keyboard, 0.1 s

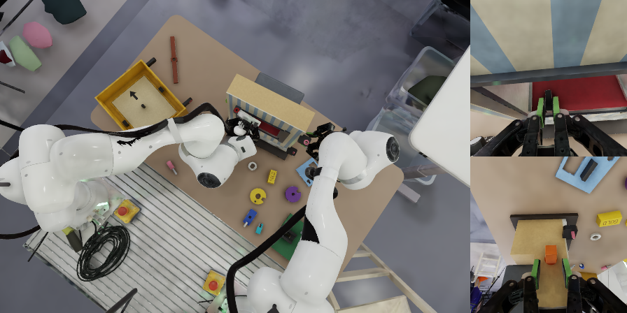R 257 1107 212, -46 85 24, -46 0 -89, 32. L 49 1113 287, 38 62 68, 88 -2 -47, 10. Camera 1267, 0 99 14, 100 0 0

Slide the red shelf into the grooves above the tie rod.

L> s1 x8
